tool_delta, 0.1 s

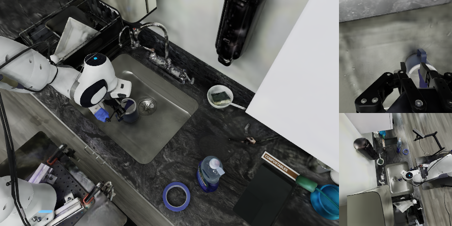R -248 925 491, 1 100 -5, -65 4 76, 34. Camera 955, -2 88 47, 100 2 0

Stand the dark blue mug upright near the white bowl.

R498514508500500501499
